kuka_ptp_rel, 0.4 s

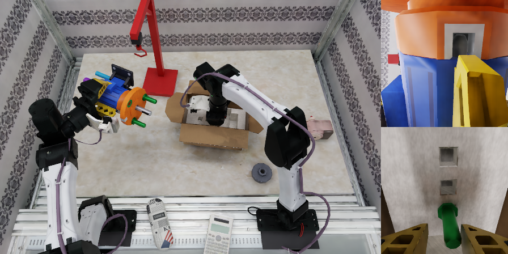R joints 35 117 106 -75 3 -46, 337 -75 129, 10 -1 -100, 98 -15 10, 28. L joints 20 48 46 -11 52 98, 289 254 329, 80 -58 -14, -13 6 -99, 86. Camera -169 3 956, 49 2 -87, 0 -100 -2

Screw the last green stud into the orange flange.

R: PTP_REL {A1 0.17, A2 0.12, A3 0.20, A4 -0.54, A5 0.14, A6 -0.01}
R: GRIP(24.2)
L: GRIP(45.7)
